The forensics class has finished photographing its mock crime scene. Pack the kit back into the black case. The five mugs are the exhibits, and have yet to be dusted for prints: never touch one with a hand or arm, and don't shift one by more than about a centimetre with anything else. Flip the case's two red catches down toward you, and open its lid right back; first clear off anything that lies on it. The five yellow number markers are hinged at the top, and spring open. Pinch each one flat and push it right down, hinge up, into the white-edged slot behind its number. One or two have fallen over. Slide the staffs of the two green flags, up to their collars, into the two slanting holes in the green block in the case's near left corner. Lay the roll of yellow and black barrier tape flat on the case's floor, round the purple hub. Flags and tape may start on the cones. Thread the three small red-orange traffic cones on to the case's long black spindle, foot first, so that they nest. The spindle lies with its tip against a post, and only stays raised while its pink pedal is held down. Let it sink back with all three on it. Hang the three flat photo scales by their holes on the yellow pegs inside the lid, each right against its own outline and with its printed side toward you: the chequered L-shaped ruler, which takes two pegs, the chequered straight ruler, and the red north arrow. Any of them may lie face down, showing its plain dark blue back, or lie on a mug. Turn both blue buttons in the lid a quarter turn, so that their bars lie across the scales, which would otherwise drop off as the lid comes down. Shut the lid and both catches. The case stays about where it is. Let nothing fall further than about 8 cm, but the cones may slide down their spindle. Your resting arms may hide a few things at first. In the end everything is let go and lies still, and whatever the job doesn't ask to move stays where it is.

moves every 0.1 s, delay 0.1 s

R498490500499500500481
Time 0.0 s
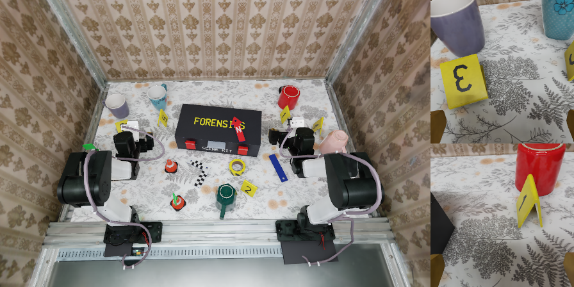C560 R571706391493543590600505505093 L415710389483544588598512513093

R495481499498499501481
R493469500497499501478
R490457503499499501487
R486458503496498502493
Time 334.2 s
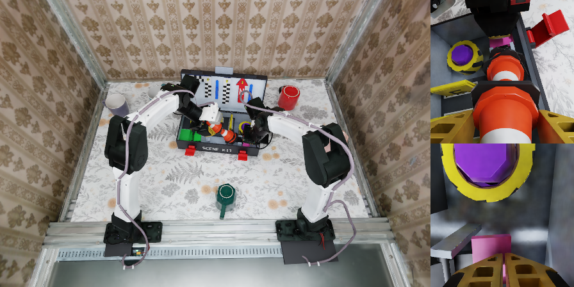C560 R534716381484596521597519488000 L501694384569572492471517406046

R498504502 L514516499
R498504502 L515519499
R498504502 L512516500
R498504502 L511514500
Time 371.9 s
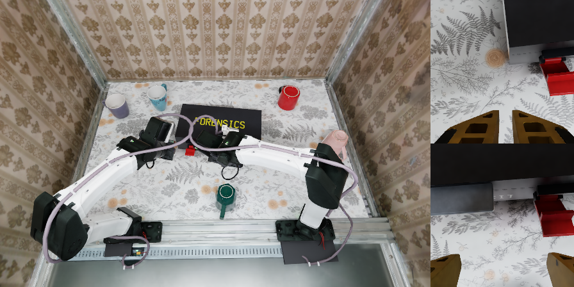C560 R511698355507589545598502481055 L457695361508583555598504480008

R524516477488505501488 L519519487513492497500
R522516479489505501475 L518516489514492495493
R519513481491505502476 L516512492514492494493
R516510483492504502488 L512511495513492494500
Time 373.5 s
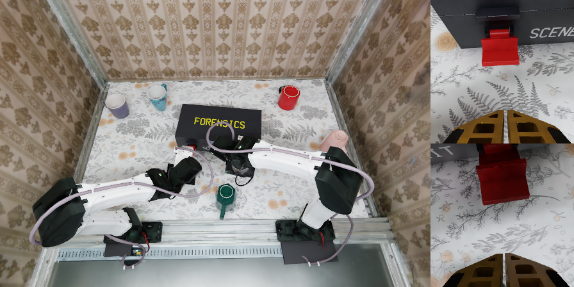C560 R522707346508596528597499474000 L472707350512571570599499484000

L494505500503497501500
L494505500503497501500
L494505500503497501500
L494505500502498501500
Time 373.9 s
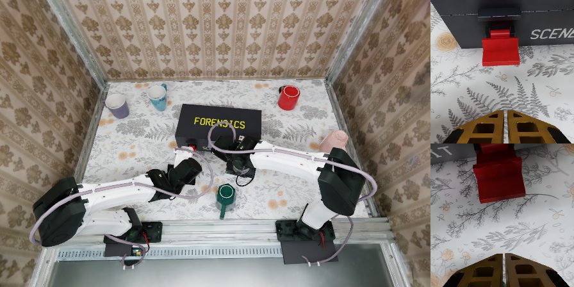C560 R522706345508596528596500473000 L472708350511570571599499485000

L496503501
L498500501
hold
hold
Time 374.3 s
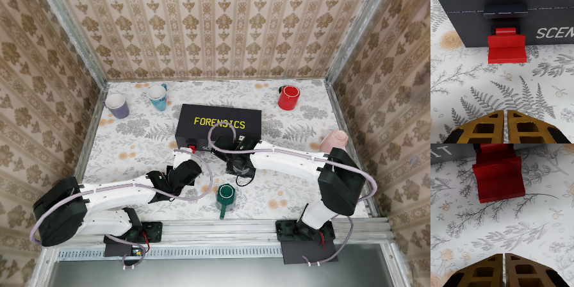C560 R522706345508596528596500473000 L471708350510569572599500487000

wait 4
R502509505 L501507507
R503517510 L503514515
R505524515 L505521522499500501500
R504527518 L508523525
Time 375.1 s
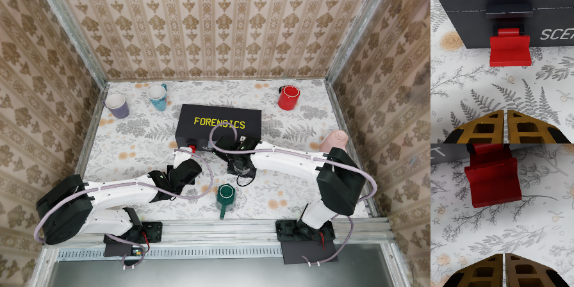C560 R524709347508596528596501471000 L470712353506569572599502490000

R502524518500497499500 L512515524500503498500
R500521517500496498500 L515508523501504496500
R498509517500496499500 L515496520501504496500
R499502516500496499500 L514489517499504497500
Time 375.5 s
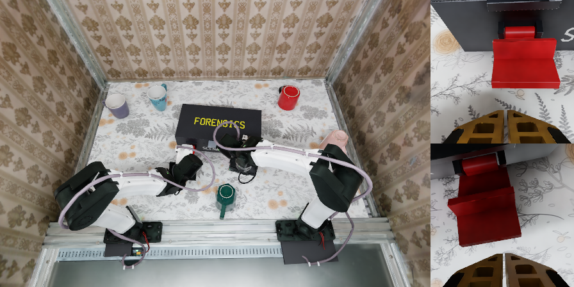C560 R525714352507595529596502471000 L470718359504570571600503491000

R499494516500497498500 L515479516497504497500
R497487516500497498500 L514474515495504497500
R495483518501497499500 L510476512493504500500
R498483521501498498500 L507478510492504501500
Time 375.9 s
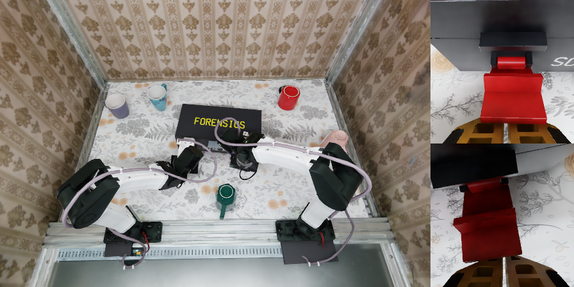C560 R526711354506596529596502472000 L472713364506571570600501490000

R500487520501498497500 L506479510493504500500
R500489519502498497500 L506482509494504500500
R501493517501498497500 L506486507494504500500
R501495516501498496500 L506487508495504500500
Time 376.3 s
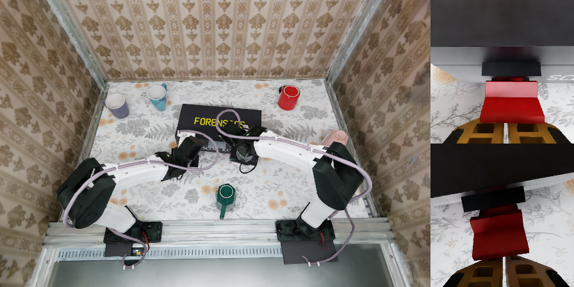C560 R525707358505595530596504473000 L473709367506574567599501490000

R501496516501499496500 L506488509495503499500
R501497515500499496500 L506489509495503500500
R502498513500499496500 L506493507495503500500
R502498512500499496500 L506495506496503500500
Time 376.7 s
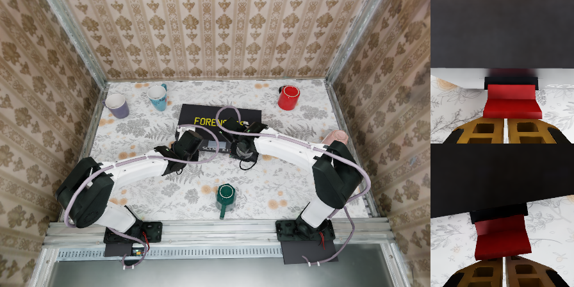C560 R525705361505595531596504473000 L473706369506576565600501490000

R502499511500498496500 L506495506496503500500
R502499509500498496500 L506495505496503500500
R501500508500499496500 L506495504497503500500
R501500508500499496500 L506496503497503499500
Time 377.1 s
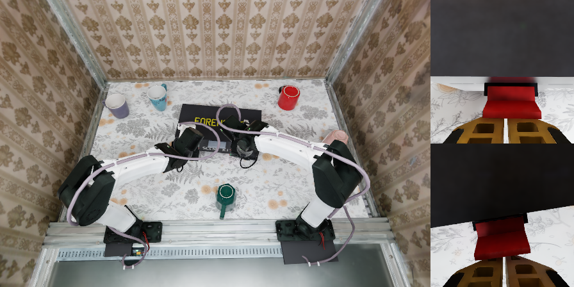C560 R526705362505595532596504473000 L473706370505577564600501490000

R501500508500499496500 L506496503498503499500
R501500507500499496500 L506496503498503499500
R501500506500499496500 L506496503498503499500
R502500504500500497500 L505496502498503499500
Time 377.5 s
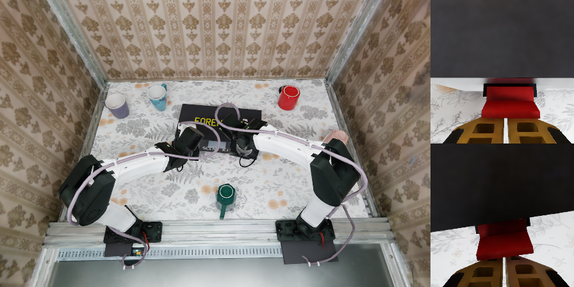C560 R525705363506595530597502474000 L474705370506577563599501489000

R502500504 L503498502
R502500504 L503498502
R502500504 L502498502
R502500504 L502498502
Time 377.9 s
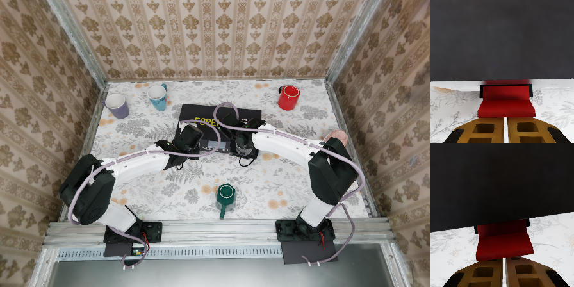C560 R526705363507595529597500475000 L474705370507579561599501487000

R502500504 L502497502
R502499504 L501497502
R501499504 L501498502
R501499504 L501498502
R502500504 L501498502
R501499503 L501498502
R501499503 L501498502
R500499498501500500500 L500498496
R499498492500500500500 L498498490500500500500
R499490489 L497489483
R498482486 L496481477
R500472484501499501500 L490473474
